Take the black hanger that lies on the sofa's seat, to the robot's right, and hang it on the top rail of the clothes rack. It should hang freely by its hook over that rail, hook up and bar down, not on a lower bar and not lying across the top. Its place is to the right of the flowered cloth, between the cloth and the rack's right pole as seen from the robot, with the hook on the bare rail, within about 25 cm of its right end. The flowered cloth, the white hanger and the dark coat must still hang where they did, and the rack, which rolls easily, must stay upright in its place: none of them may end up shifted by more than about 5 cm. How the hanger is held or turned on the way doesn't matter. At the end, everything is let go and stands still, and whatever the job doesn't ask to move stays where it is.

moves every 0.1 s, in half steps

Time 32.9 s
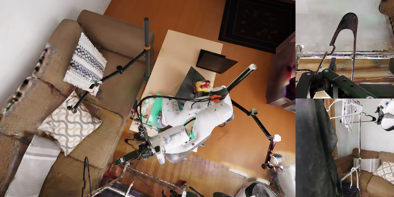C569 R462700250408504460503600502085e609738332

hold
hold
hold
hold
hold
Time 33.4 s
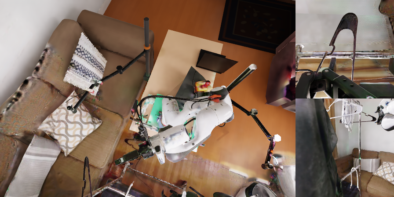C569 R463700250408504460503600502085e609738332

hold
hold
hold
hold
hold
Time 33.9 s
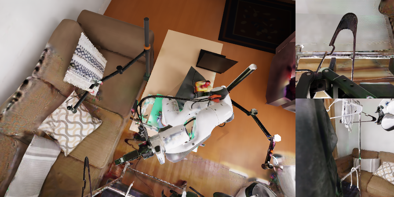C569 R462700250408504460503600502085e609738332

hold
hold
hold
hold
hold
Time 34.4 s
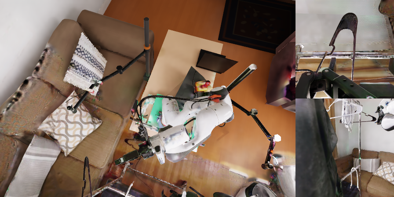C569 R462700250408504460503600502085e609738332

done
